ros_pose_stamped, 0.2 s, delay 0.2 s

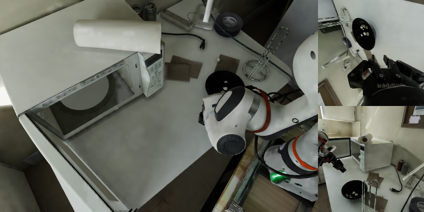R 359 -7 123, 39 -60 -69, 5 77 -64, 40. Camera 277 420 864, 28 -35 -89, -79 -61 0
pose: {position: {x: 0.3589, y: -0.0074, z: 0.1235}, orientation: {x: -0.044, y: 0.919, z: -0.337, w: 0.198}}
gripper: {position: 0.0397}

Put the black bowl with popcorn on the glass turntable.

pose: {position: {x: 0.3562, y: -0.0373, z: 0.1021}, orientation: {x: -0.045, y: 0.913, z: -0.356, w: 0.193}}
gripper: {position: 0.0404}
